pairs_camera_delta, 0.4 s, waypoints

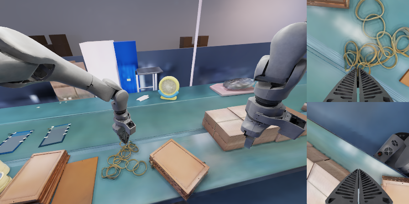R 388 181 508, 22 77 60, -73 54 -42, 0. L -172 242 758, -3 82 57, -69 40 -61, 2. Base. Camera 632, -4 -87 -50

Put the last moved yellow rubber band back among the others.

R: position x=+0 y=+0 z=+0 rotation rx=+0.0 ry=+0.0 rz=+0.1 | L: position x=+20 y=-1 z=+1 rotation rx=-1.2 ry=-21.8 rz=-12.9 grip=-2 | base forward=+0 left=+0 turn_left=+0.0
